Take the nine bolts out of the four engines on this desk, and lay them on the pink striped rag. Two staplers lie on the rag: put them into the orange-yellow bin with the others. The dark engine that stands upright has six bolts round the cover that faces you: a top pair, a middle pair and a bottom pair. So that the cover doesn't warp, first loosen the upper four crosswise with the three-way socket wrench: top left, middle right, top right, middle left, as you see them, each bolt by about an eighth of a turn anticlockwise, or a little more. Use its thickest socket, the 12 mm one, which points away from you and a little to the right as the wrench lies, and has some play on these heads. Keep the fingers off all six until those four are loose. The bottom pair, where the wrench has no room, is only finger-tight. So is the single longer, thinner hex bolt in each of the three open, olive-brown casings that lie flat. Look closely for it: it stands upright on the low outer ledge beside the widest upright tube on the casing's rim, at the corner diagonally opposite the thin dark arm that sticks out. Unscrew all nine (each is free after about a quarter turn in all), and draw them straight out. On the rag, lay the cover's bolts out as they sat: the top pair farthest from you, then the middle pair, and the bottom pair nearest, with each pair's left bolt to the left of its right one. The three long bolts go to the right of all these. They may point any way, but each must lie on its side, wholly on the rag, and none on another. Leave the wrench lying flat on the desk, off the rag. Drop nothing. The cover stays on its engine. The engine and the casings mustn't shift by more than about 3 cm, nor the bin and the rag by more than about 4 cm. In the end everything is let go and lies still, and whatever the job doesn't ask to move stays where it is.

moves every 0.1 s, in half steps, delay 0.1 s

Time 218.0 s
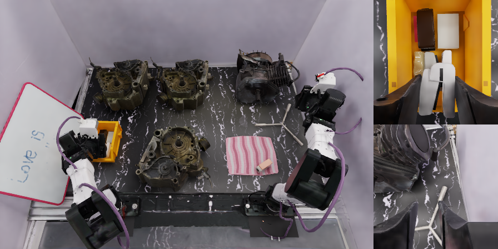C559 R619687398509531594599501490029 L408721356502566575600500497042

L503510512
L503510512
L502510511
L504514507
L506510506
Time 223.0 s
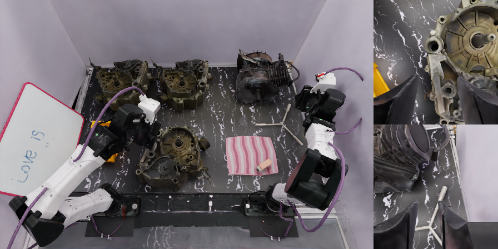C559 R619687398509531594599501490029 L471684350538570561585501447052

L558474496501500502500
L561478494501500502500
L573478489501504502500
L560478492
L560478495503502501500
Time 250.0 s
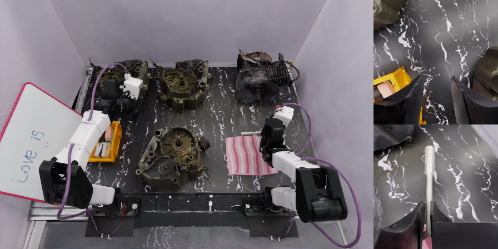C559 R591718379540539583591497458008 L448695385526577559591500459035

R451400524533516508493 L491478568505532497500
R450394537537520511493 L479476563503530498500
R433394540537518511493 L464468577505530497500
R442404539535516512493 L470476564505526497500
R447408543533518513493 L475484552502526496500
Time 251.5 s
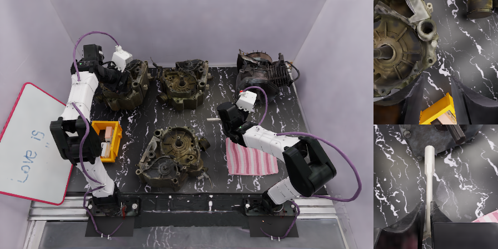C559 R558707392541538583589502455008 L434688410539575553579502439035

R488418547529512513493 L506498506501508495505
R491418540529512513493 L506498506501508495500
R497418539528512511493 L507498508501508495500
R503420540528510511493 L504498507501506495500
R507422543528510511493 L503498505
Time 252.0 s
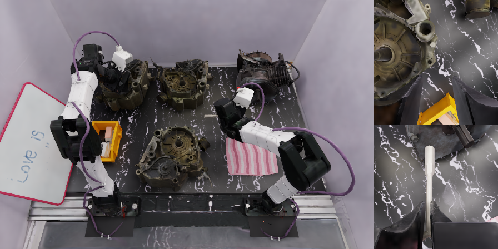C559 R556707395541538583589502455008 L435688411542574552577500437039

R505422544528510511493
R503420545528510511493
R497418541529508513493
R496418537530506512493
R496420533528506511493
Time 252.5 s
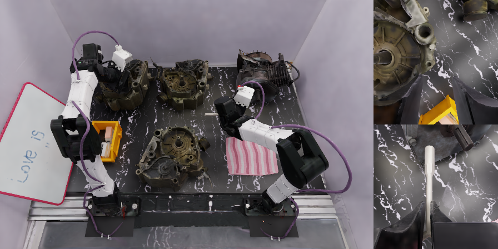C559 R557707397543538582588502453008 L435688411543574552577500436039

R498420532528506511493
R498420532529506513493
R497424530528506511493
R499438522524504509493
R500452512517504506493
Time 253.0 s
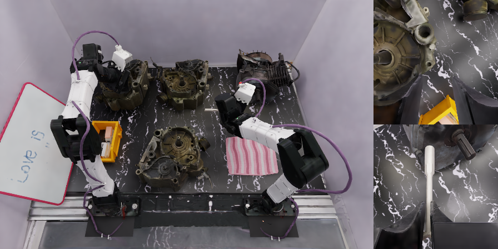C559 R557701400542533584587509452008 L435688411543574552577500436039

R503466505512502505493
R503480501506502503493
R500494500
R499504498
R497508499
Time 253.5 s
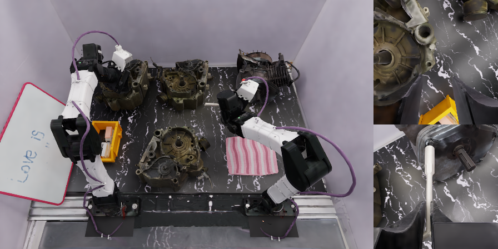C559 R557696401543529585587513452008 L435688411543574552577500436039

R497508499
R497508499
R497508499
R497508499
R499508498
R497508499
R499508498
R498508501
R499508503
R500508504
R500506507
R501508509499500498493
R500508512
R500510512
R500508512
R502502511
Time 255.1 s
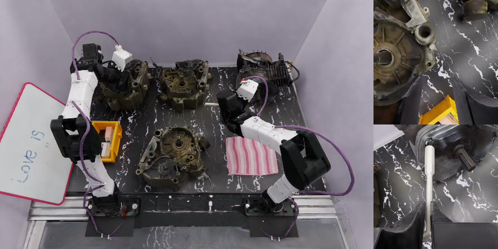C559 R557697402544530585586512451008 L435688411543574552577500436039

R501502509
R498502508
R498502508
R498502508
R497502506
R496500505
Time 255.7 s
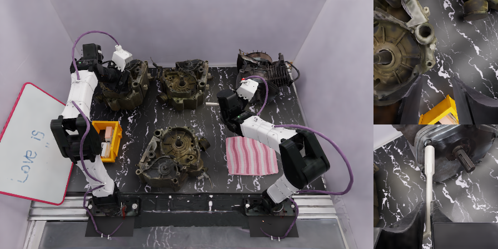C559 R558697402544529585586512451008 L435688411543574552577500436039

R495498503
R497498502
hold
hold
hold
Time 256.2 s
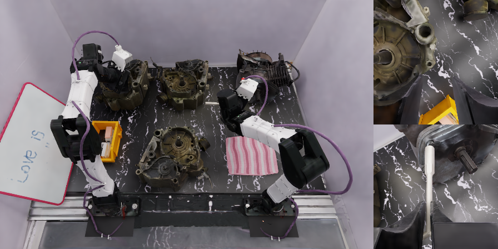C559 R557697403543529585587513452008 L435688411543574552577500436039

hold
R503500501
R504500502
R506500503502502499493
R508500502
R510500501
R512500500
R512502500500504500493
R513504499
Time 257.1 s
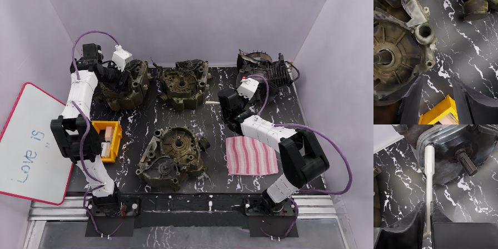C559 R558697404543529585587513452008 L435688411543574552577500436039

R511502498
R510502497
R508502498
R508502498
R508502498
R508502498
R508502498
R507502496
R505502497
R505502497
R505502497
R505502497
R505502497
R505502497
R505502497
R505502497
R505502497
R507502496499498498493
R507502496499496498493
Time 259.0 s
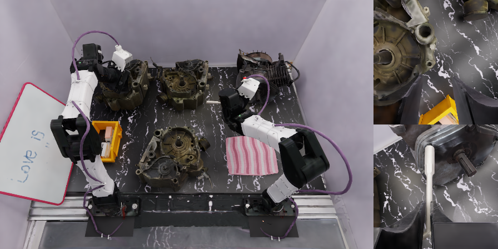C559 R559697404544529585586514451008 L435688411543574552577500436039

R509504495499490498493
R511502496498484497493
R513502495496480498493
R513500495495480496493
R511502496494480494493
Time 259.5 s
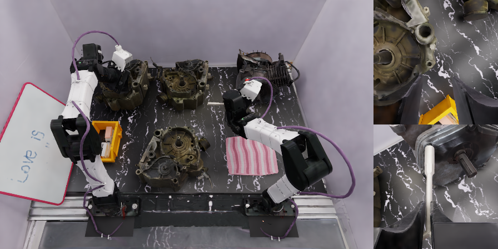C559 R560697403537528589589516457008 L435688411543574552577500436039

R511502496496480493493
R511502496496480493493
R510502497497478495493
R510502497497478495493
R510502497495478496493
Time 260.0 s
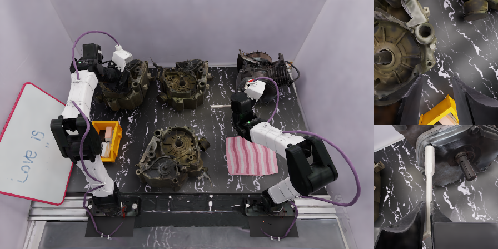C559 R562697403530527591592516465008 L435688411543574552577500436039

R508502498495480496493
R506502499497484495493
R502502499497488495493
R500502500497490495493
R500502500497492495493
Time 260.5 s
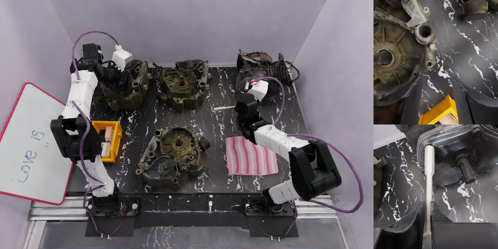C559 R563697402524528593595514471008 L435688411543574552577500436039

R499502498498492497493
R497502499496494498493
R497502499
R496502500
R496502500
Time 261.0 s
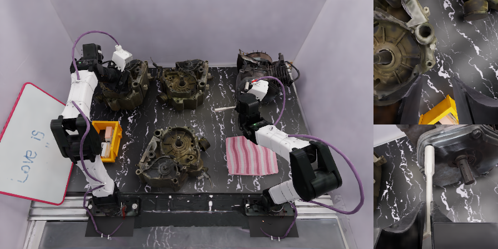C559 R564697402523528593595513473008 L435688411543574552577500436039

R496502500
R496502500
R496502500499498498493
R496502500497498495493
R496502500495498487493
R494502501492500479493
R494502501491500473493
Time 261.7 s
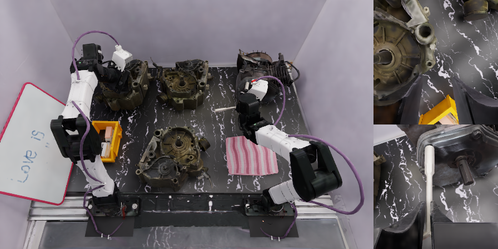C559 R564697402523528593596510474008 L435688411543574552577500436039

R494504501492502470493
R497504502493504472493
R495504503494504474493
R497504502493504476493
R497504502493504476493
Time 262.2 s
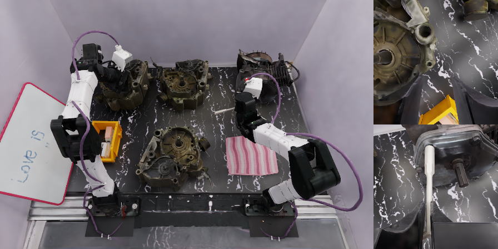C559 R564697402526529592597495474008 L435688411543574552577500436039

R497504502493504476493
R497504502495504475493
R497504502495504475493
R497504502495504475493
R497504502495504475493
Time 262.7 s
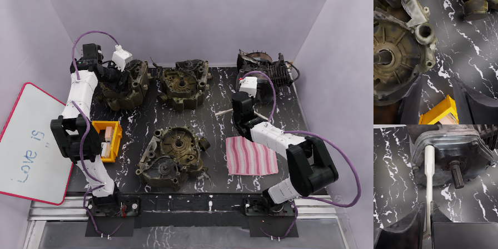C559 R564697402529528591595483475008 L435688411543574552577500436039

R497504502493504476493
R497504502493504476493
R497504502493504476493
R497504502495504475493
R497504502495504475493
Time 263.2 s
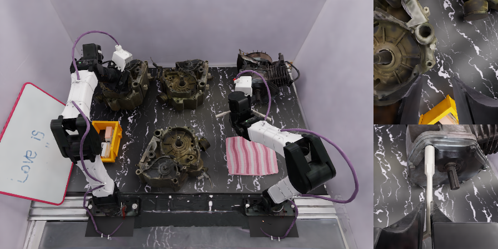C559 R564697402532527591593471476008 L435688411543574552577500436039

R495504503496504477493
R495504503496504477493
R495504503496504477493
R495504503496504477493
R495504503496504477493
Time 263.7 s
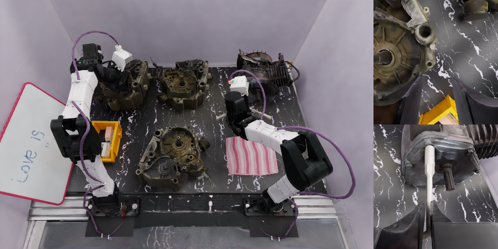C559 R563698402536526590588459477008 L435688411543574552577500436039

R495504503494504478493
R494504501494504478493
R492504502495502475493
R494504501494502474493
R494504501493502469493
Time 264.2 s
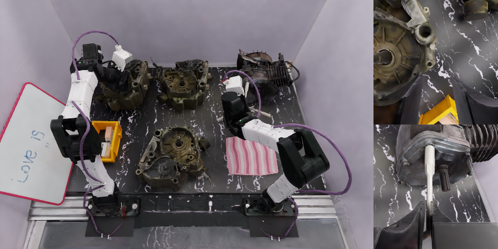C559 R563698402539524589583448478008 L435688411543574552577500436039

R494504501492504467493
R492504502492504467493
R492504502492504467493
R492504502492502467493
R492504502492502467493
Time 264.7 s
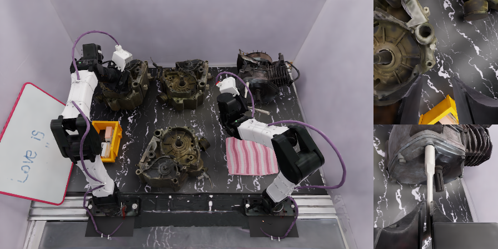C559 R563698403543521588572434480008 L435688411543574552577500436039

R492504502491502466493
R492504502493502472493
R492502502496502477493
R492502502496502486493
R492502502499502491493
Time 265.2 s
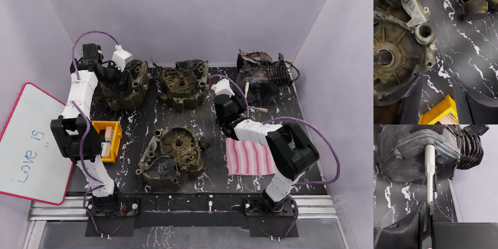C559 R563698403546518587561423484008 L435688411543574552577500436039

R492502502
R492502502
R492502502
R494500501
R495500503
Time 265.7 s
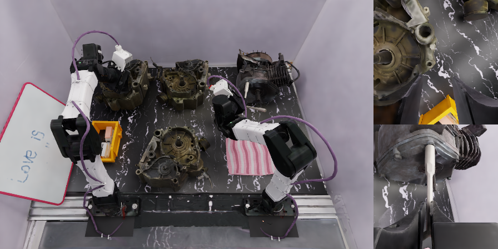C559 R563699403548517586559421483008 L435688411543574552577500436039

R497500502
R497500502
hold
R497500502
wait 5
R498500501501496502493
R500500500499494503493
R504500500500490504493
R508500498501486509493
R511500496502482511493
R515498494500478512493
R515498494499478514493
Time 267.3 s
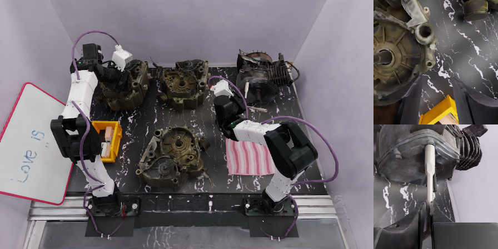C559 R564699402544518588562423484008 L435688411543574552577500436039

R515500494499478514493
R515500494501480518493
R512500493502482520493
R510500494503484524493
R509502492503486524493
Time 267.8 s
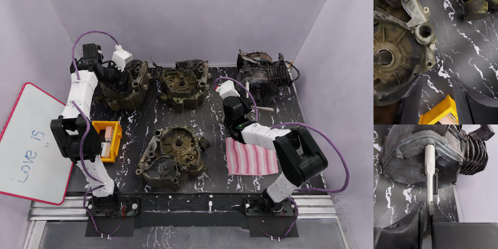C559 R566698402534521592569428491008 L435688411543574552577500436039

R507502489502490520493
R504502486502492515493
R501504483502494511493
R502502480501496509493
R501502474501496506493
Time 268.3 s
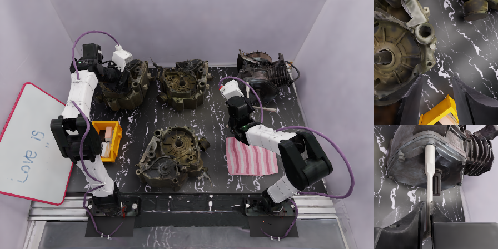C559 R566698402530522593574433493008 L435688411543574552577500436039

R501502469501496506493
R502502468
R502502468
R501500469
R498498473
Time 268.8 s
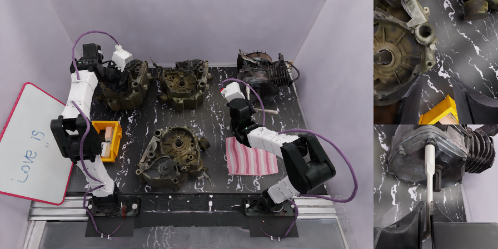C559 R567699400528523593574433494008 L435688411543574552577500436039

R498494478
R500494481
R501494483
R501494483
R501494483
R502494485
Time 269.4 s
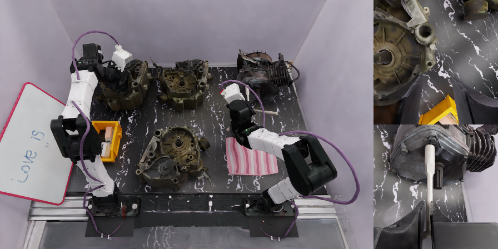C559 R566699398527523593575434495008 L435688411543574552577500436039

R502496492
R502500496
R502504499
R502504499
hold
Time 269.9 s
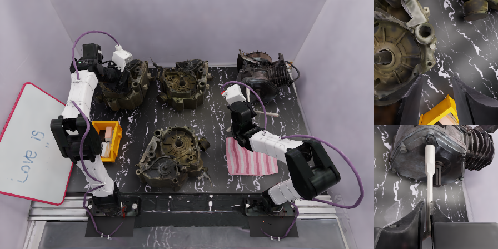C559 R566698397527523594576435494008 L435688411543574552577500436039

hold
R501502490
R501502478
R516508453503508512493
R532508437508514525493
R550510431513520538493
R556516434515524545493
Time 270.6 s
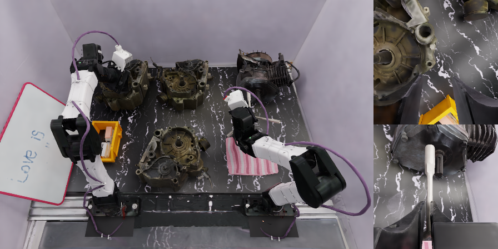C559 R569700388527523593581442491008 L435688411543574552577500436039

R559524451514524547493
R560530464512526548493
R562534479511526549493
R554534489512522551493
R549534504513518553493
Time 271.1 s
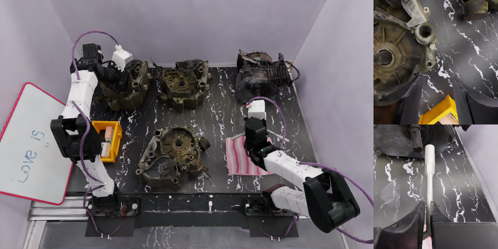C559 R581704380537523590590467472008 L435688411543574552577500436039

R544532511514516552493
R541530529517514553493
R536526546520512553493
R534524561519510552493
R525518566519508547493
